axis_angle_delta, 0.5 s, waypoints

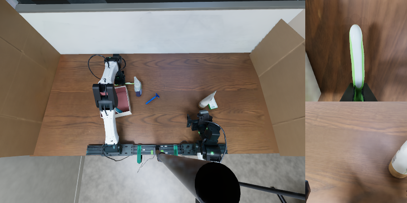R 204 -239 125, 86 10 -50, 13 -99 3, 92. L 470 255 34, -7 -1 -100, 99 10 -7, 8. Camera 28 31 907, 32 0 -95, -1 -100 0

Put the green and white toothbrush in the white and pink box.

right position: 0.0 0.0 0.0
left position: -0.1 10.3 6.6; rotation: 0.06 -0.98 -0.20 4.0; gripper: 0.0
